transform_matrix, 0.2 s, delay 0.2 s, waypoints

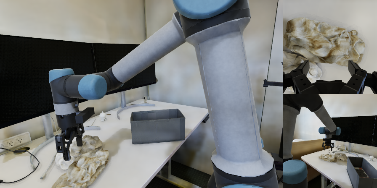R 528 166 115, 0 0 -100, -37 93 0, 80. Camera 54 494 441, 46 -86 -23, -89 -46 -5
matrix: -0.930 -0.366 0.000 0.528 -0.366 0.930 0.003 0.166 -0.001 0.003 -1.000 0.115; gripper: 0.080

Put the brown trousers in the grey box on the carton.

matrix: -0.946 -0.325 -0.002 0.515 -0.325 0.946 0.002 0.157 0.002 0.002 -1.000 0.097; gripper: 0.050
